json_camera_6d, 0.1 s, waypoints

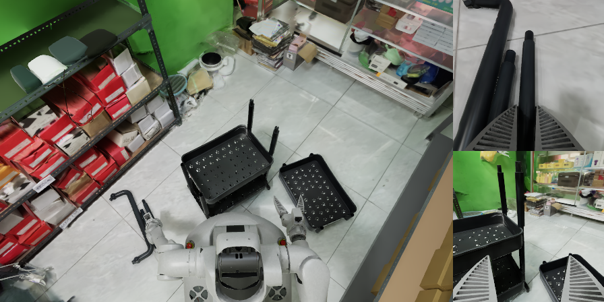R 306 235 1319, 0 -59 80, 100 -2 -1, 119. L -495 479 1784, -27 7 96, 84 -47 27, 26. Camera 1786, -3 -52 -85
{"right": {"position": [0.306, 0.235, 1.319], "rotation": [-0.024, -0.804, -0.595, 1.000, -0.022, -0.011], "gripper": 0.119}, "left": {"position": [-0.495, 0.479, 1.784], "rotation": [-0.474, -0.878, -0.070, 0.839, -0.474, 0.268], "gripper": 0.026}}

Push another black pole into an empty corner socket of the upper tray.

{"right": {"position": [0.306, 0.235, 1.319], "rotation": [-0.024, -0.804, -0.595, 1.000, -0.022, -0.011], "gripper": 0.119}, "left": {"position": [-0.495, 0.477, 1.785], "rotation": [-0.472, -0.878, -0.076, 0.839, -0.474, 0.268], "gripper": 0.000}}
